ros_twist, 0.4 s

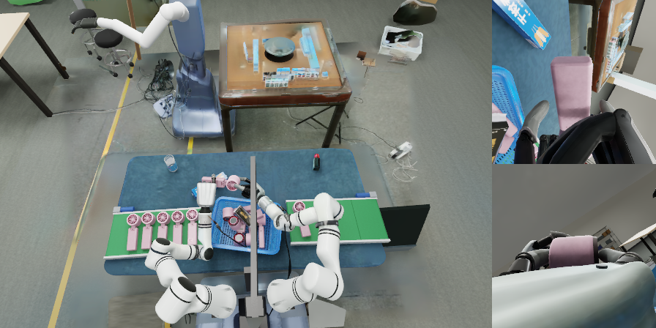R 495 30 270, 33 85 41, 82 -5 -57, 57, tips -1 89 130, -12 134 155, -14 79 84, -31 80 76, -48 86 70. L 502 138 269, 73 -44 -52, 56 -6 83, 65, tips 18 80 135, 33 140 146, 27 79 92, 41 82 80, 57 89 63. Camera -125 12 1394, 54 -3 -84, -8 -100 -2

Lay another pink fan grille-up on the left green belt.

right_twist: {linear: {x: 0.000, y: 0.000, z: 0.000}, angular: {x: 0.00, y: 0.00, z: 0.00}}
right_gripper: {position: 0.015}
right_thumb: {thumb_x: 0.000, thumb_y: 0.000, thumb_z: 0.000}
right_index: {index_x: 0.000, index_y: 0.000, index_z: 0.000}
right_middle: {middle_x: 0.000, middle_y: 0.000, middle_z: 0.000}
right_ring: {ring_x: 0.000, ring_y: 0.000, ring_z: 0.000}
right_little: {little_x: 0.000, little_y: 0.000, little_z: 0.000}
left_twist: {linear: {x: 0.023, y: -0.005, z: -0.015}, angular: {x: 0.00, y: 0.00, z: 0.00}}
left_gripper: {position: 0.071}
left_thumb: {thumb_x: 0.000, thumb_y: 0.000, thumb_z: 0.000}
left_index: {index_x: 0.000, index_y: 0.000, index_z: 0.000}
left_middle: {middle_x: 0.000, middle_y: 0.000, middle_z: 0.000}
left_ring: {ring_x: 0.000, ring_y: 0.000, ring_z: 0.000}
left_little: {little_x: 0.000, little_y: 0.000, little_z: 0.000}
